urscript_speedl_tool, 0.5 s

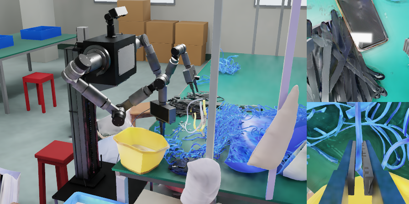R 48 775 1616, 0 100 0, 61 0 -79, 6. L 281 705 2118, 31 95 -10, -31 0 -95, 92. Camera 869, 0 34 94, 100 0 0

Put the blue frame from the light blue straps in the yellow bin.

speedl(in_tool([0.009, -0.003, -0.045, 0.00, 0.00, 0.00]), a=5) # right
rq_move(255) # right
speedl(in_tool([0.000, 0.000, 0.000, 0.00, 0.00, 0.00]), a=5) # left
rq_move(0) # left
